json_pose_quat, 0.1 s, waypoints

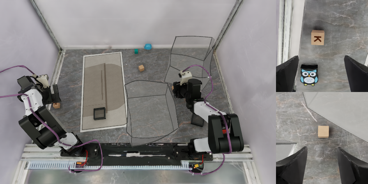R 359 -242 71, 80 24 -54, 28 -96 -1, 54. L 245 487 96, 46 10 -88, 24 -97 1, 82. Camera -167 -24 966, 49 2 -87, 3 -100 -1
{"right": {"position": [0.359, -0.242, 0.071], "rotation": [0.074, -0.870, -0.122, -0.473], "gripper": 0.054}, "left": {"position": [0.245, 0.487, 0.096], "rotation": [0.022, -0.963, -0.118, -0.241], "gripper": 0.082}}

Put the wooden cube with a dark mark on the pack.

{"right": {"position": [0.366, -0.243, 0.080], "rotation": [0.071, -0.862, -0.119, -0.488], "gripper": 0.055}, "left": {"position": [0.247, 0.489, 0.098], "rotation": [0.022, -0.963, -0.110, -0.246]}}
